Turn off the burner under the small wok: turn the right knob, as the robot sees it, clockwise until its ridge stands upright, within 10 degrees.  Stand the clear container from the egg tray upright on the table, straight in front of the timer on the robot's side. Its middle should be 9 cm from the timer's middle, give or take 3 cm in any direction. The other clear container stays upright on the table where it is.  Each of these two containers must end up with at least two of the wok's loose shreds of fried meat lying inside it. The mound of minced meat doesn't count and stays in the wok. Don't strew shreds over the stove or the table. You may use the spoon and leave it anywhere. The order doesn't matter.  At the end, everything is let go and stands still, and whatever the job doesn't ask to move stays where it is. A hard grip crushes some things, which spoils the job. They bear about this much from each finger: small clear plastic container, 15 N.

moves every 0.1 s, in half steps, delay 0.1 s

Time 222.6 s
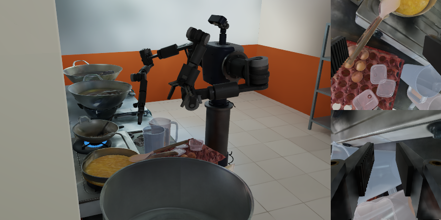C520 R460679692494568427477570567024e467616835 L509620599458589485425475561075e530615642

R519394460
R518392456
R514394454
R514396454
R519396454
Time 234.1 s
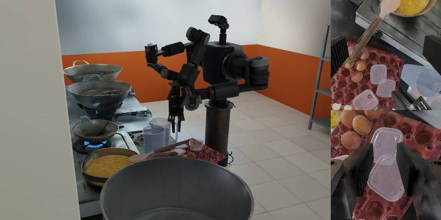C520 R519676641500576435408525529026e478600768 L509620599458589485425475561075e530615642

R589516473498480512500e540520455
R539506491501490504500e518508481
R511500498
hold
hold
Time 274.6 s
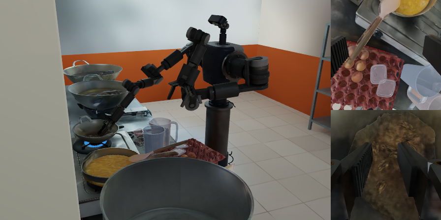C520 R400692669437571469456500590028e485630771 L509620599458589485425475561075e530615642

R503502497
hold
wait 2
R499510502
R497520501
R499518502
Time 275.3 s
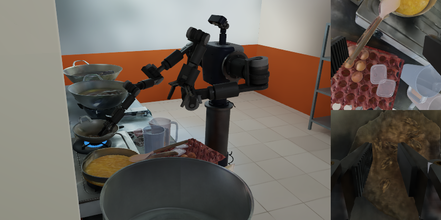C520 R401694668437571469456500590028e486630770 L509620599458589485425475561075e530615642

R502514501
R500506500500500500495
R500502500500500500495
R500500500500500500495
R500500500500500500495
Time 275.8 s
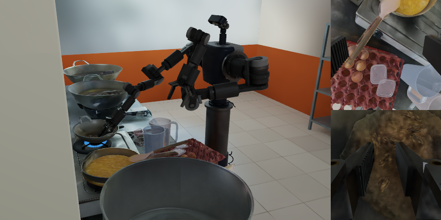C520 R400696668437571469456499590024e487630769 L509620599458589485425475561075e530615642

R500500500500500500495
R500500500500500500495
R500500500500500500495
R500500500500500500495
R500500500500500500495
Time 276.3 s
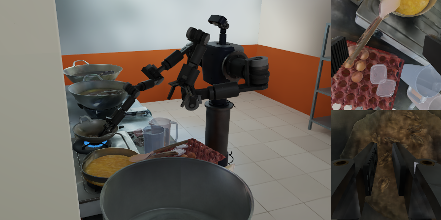C520 R400696668437571469456499590016e487630769 L509620599458589485425475561075e530615642

R500500500500500500495
R500500500500500500495
R500500500500500500495
R500502500500500500495
R500500500500500500495
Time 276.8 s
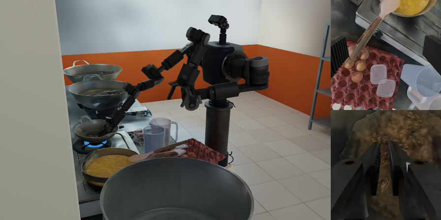C520 R400696668437571469456499590010e487630769 L509620599458589485425475561075e530615642

R500500500500500500495
R497486501500500500508
R494472504
R512452519501500496500
R533438533503500492500
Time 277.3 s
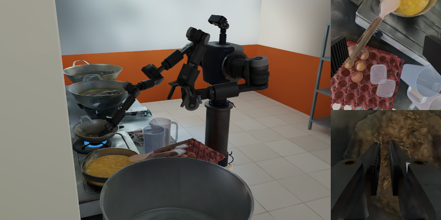C520 R402694669438573470456500590010e486630770 L509620599458589485425475561075e530615642

R537432539503500492500
R537434543505500493500
R537432543505500493500
R541430547503500492500
R542428547503500492500e470476536
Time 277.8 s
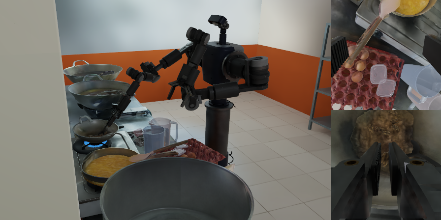C520 R414677680444579474456499590008e479628780 L509620599458589485425475561075e530615642

R544430550503500492500e471472532
R545428552504500495500
R547432553504500495500
R551432553503500492500
R552432555503502492500
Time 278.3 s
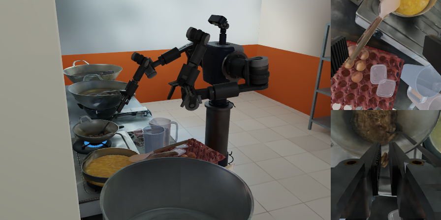C520 R428660694451584477456499590008e473622787 L509620599458589485425475561075e530615642

R556432557503500492500
R557432559505500493500
R529458532
R503484503
hold
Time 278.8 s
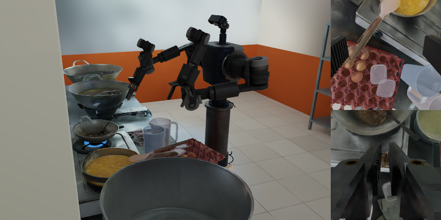C520 R440646706456587479457499590008e470617790 L509620599458589485425475561075e530615642

hold
hold
R499532502501500498500e500514511
R505616510503500491500e507548534
R521718529511500481500e514584560
R547786558516500474500e526602580
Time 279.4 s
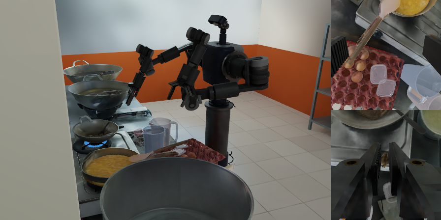C520 R441661706459589480456500590008e471622795 L509620599458589485425475561075e530615642

R577800581517502472500e534602589
R589758590513502475500e535584579
R567664567508500484500e525552554
R531570537507500492500e511522521
R507516511
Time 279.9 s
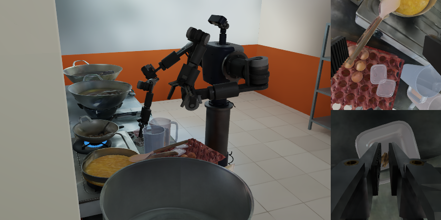C520 R457720722477597489457500590008e477642812 L509620599458589485425475561075e530615642

hold
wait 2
R492510499
R484518496
R490512498
R498516499
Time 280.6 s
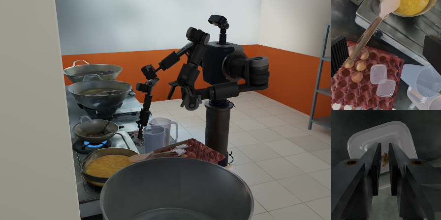C520 R455722723478597490457499590008e478643812 L509620599458589485425475561075e530615642

R503524499
R504530499
R503522499
R503508499500500500514
R503498499500500500509
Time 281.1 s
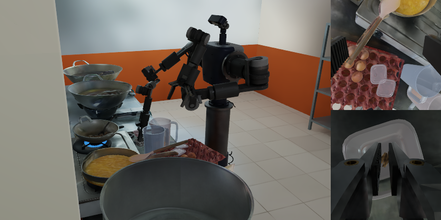C520 R455727722477597490458500591010e479644812 L509620599458589485425475561075e530615642

R500490500500500500506
R498482499
R496452501
R496424501
R477410487495498509514
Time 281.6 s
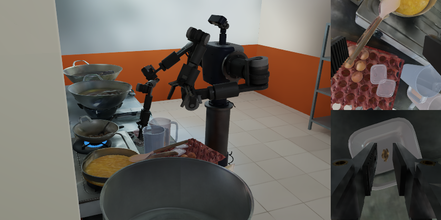C520 R456721722478597491457499590017e478642811 L509620599458589485425475561075e530615642

R462408476491496514514
R459408472491496514510
R457408472490496516500
R454408468490496516500
R452408468490496516500
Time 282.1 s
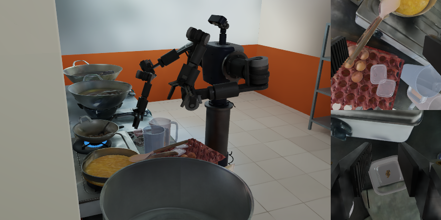C520 R447698716468593482454501589029e472633811 L509620599458589485425475561075e530615642

R454406462490494516500
R456406458492494516500
R451406459490496516500
R448408462491496514500
R445410463491496514500
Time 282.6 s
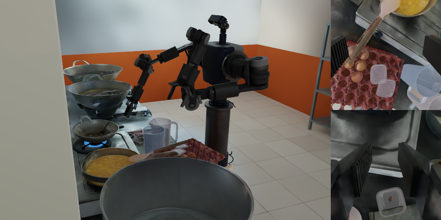C520 R435674707457586473450502587029e468623808 L509620599458589485425475561075e530615642

R445406459490496516500
R468446478495498509500
R491484495
hold
hold
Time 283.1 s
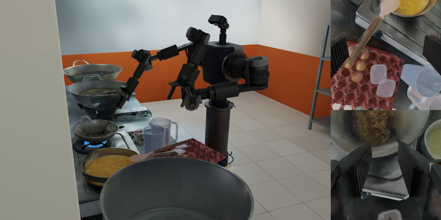C520 R426659700450580468448502585029e466616805 L509620599458589485425475561075e530615642

R496502494e501500496
R482508479496500501500e503504491
R466520460492500504500e505510485
R450532446490500505500e508516479
R438540435487500506500e512520472
R428548434488500509500e513522469
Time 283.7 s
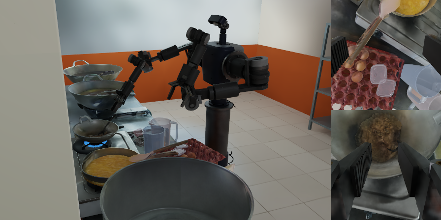C520 R416663690448576462447507585029e468618802 L509620599458589485425475561075e530615642

R424558439490500511500e517524466
R422564444489498513500e519526466
R426570452492496516500e521526465
R433570461494498517500e521524465
R445570469496496516500e521524465
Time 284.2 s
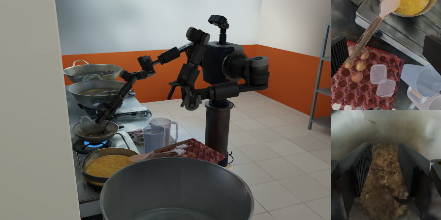C520 R395677675439563453444508583029e472624793 L509620599458589485425475561075e530615642

R456566475498494516500e522522468
R466558483499494515500e518518473
R479550488500494511500e516514478
R487540495501494509500e512512483
R492524497501496504500e507508492
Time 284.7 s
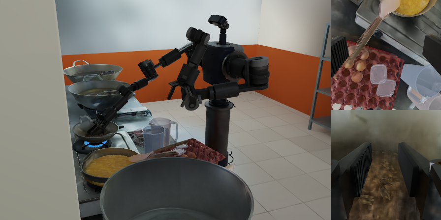C520 R384690669433553448439501579029e476628786 L509620599458589485425475561075e530615642

R497512501e504502495
hold
hold
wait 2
R498506499
R496514499
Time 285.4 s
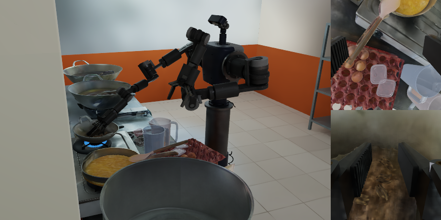C520 R383693669433552447438499578029e477629785 L509620599458589485425475561075e530615642

R498514499
R500512500
R500506500500500500495
R502502501500500500495
R502502501500500500495
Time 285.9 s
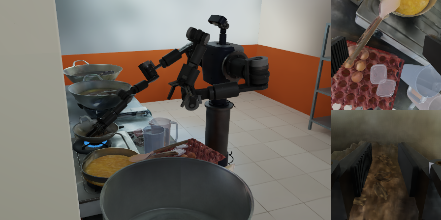C520 R383695669433552447438500578027e478630784 L509620599458589485425475561075e530615642

R501500498500500500495
R500500500500500500495
R500500500500500500495
R500500500500500500495
R500500500500500500495
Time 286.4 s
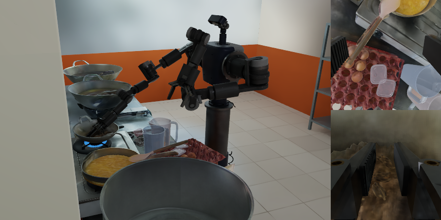C520 R383696669433552447438500578019e478630784 L509620599458589485425475561075e530615642

R500500500500500500495
R500500500500500500495
R500500500500500500495
R500500500500500500495
R497488501500500500508
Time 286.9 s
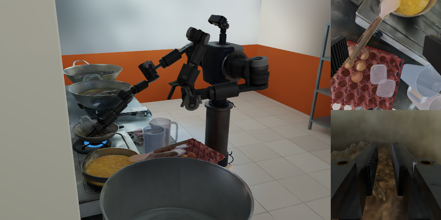C520 R383696669433552447438500578016e478630784 L509620599458589485425475561075e530615642

R494474504
R519452513505496498500
R543438522510492495500
R550428527508492495500
R551428529508492495500
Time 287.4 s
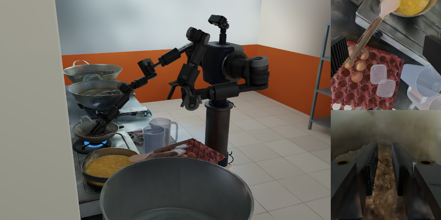C520 R391687672437558448435499576016e474626792 L509620599458589485425475561075e530615642

R553426530510490495500
R553426530510490495500
R557424531510492495500
R559428530508492495500
R562424529508490495500
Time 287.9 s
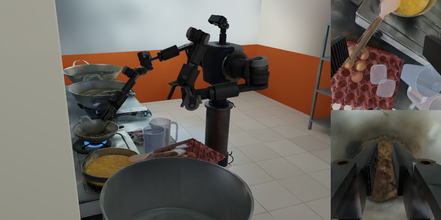C520 R407670680446567449429496571016e467616803 L509620599458589485425475561075e530615642

R563422531510490495500
R566422530508492495500
R568424531508492495500
R571424532510490495500
R572424535510490495500
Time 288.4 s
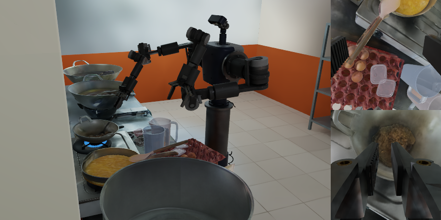C520 R426652689455576452423495564014e463603809 L509620599458589485425475561075e530615642

R574424535508492495500
R577426534508492495500
R544454518505494498500
R508482503
hold
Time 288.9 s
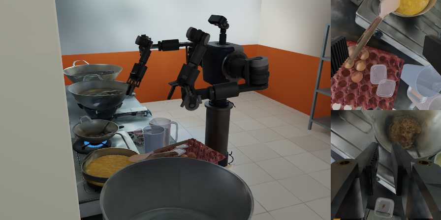C520 R443636695462580455419494558014e462592811 L509620599458589485425475561075e530615642

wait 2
R501524503503498497500e499506502
R509590510511492493500e500522506
R521672525520484486500e502540513
R534734548526480480500e503554520
R541758574529480479500e504560523
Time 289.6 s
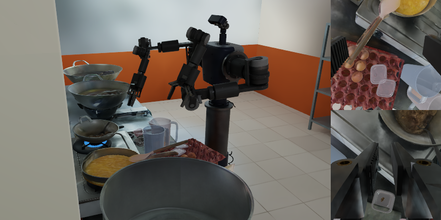C520 R445661698471587460413494550014e462597813 L509620599458589485425475561075e530615642

R548758596528480480500e506560524
R549736605526482482500e509554522
R542680596520488486500e507542517
R527610567513494492500e504526512
R511544529505498498500e502510505
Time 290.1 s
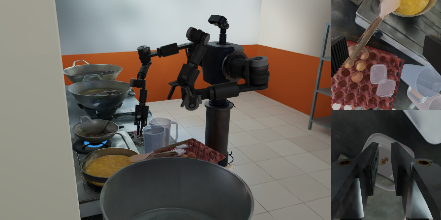C520 R457717721491597476406499534014e464609818 L509620599458589485425475561075e530615642

R504510508
hold
hold
hold
hold
R485454488494506504514
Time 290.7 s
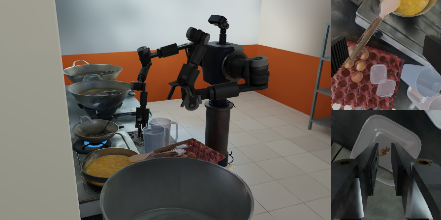C520 R457721723491597477406500534014e464610819 L509620599458589485425475561075e530615642

R470406476489512507510
R462390471486514510506
R458390470485516512500
R460394470488514510500
R458394470488514510500
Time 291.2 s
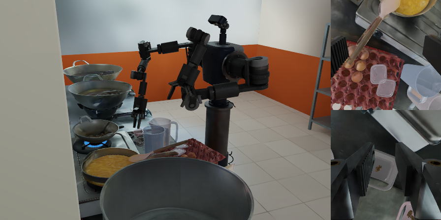C520 R450698717482593469411498546023e462600822 L509620599458589485425475561075e530615642

R455394467486514510500
R453396464486514510500
R473440480494508506500
R492480493
hold
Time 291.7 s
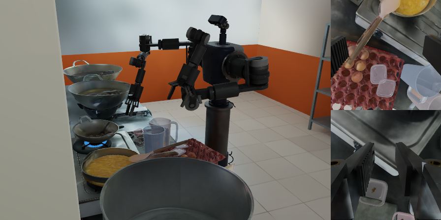C520 R440676710471588463417496556023e462590822 L509620599458589485425475561075e530615642

hold
R490496486497500503500e499506496
R462484446488502509500e499524478
R427472401481504512500e502546454
R401468373474508514500e506568430
R387476372474512514500e515582418
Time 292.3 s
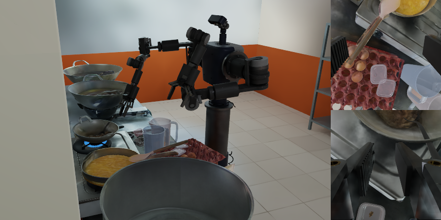C520 R427671696463581455418495558023e463596815 L509620599458589485425475561075e530615642

R383498387477516511500e525592409
R386526414480522508500e535594409
R407566445487522502500e544592414
R434600472495520496500e548586422
R462616493501518492500e548570432
